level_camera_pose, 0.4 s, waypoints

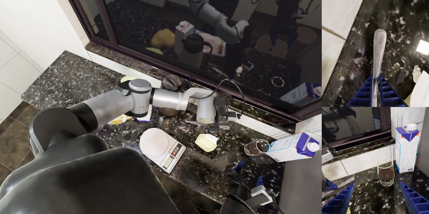R 346 633 19, 62 26 74, 73 14 -67, 80. L 288 792 248, 45 89 0, -5 3 -100, 14. Camera 837, 0 91 41, 100 0 0
R587658255562526574573514433080 L572698312545589500495503400014

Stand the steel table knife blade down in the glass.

R586647259554521581576529442063 L578673304555583491485500401000
